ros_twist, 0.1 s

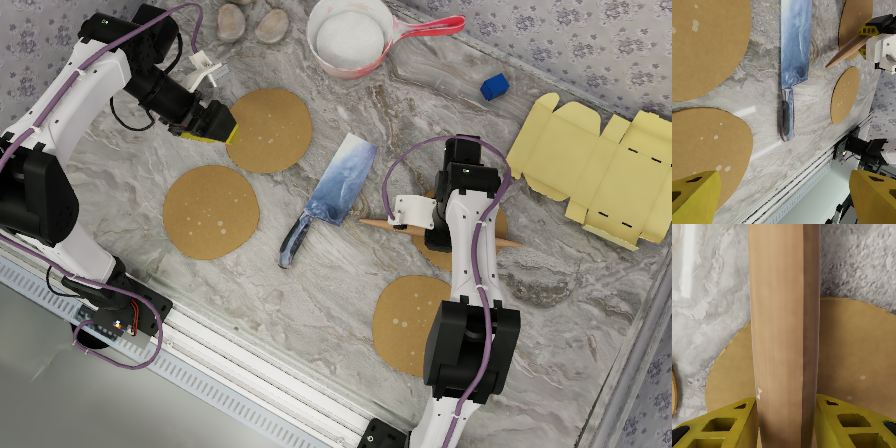R 376 -159 34, -7 -3 -100, 94 33 -8, 28. L 311 237 162, 2 -72 -70, 3 -70 72, 70. Camera 104 -94 1062, 18 10 -98, 48 -88 0

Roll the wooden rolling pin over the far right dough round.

right_twist: {linear: {x: -0.050, y: -0.022, z: -0.006}, angular: {x: -0.01, y: 0.02, z: -0.27}}
right_gripper: {position: 0.020}
left_twist: {linear: {x: 0.000, y: 0.000, z: 0.000}, angular: {x: 0.00, y: 0.00, z: 0.00}}
left_gripper: {position: 0.070}
